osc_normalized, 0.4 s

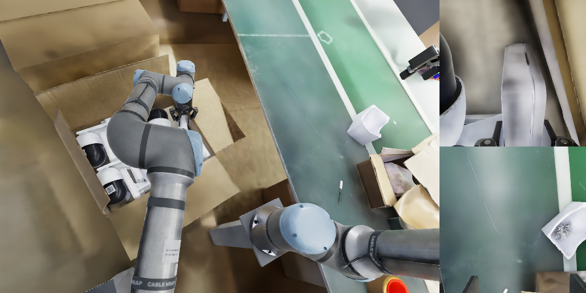R 235 -729 346, 0 1 -100, -26 -96 -1, 87. L 590 -231 -309, -36 8 -93, -21 -98 0, 41. Camera 123 54 727, 25 -36 -90, -41 -88 24

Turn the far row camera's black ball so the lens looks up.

[0.000, 0.000, 0.000, 0.000, 0.000, 0.000, -0.99, -0.001, 0.003, 0.002, 0.000, 0.000, 0.000, 0.97]
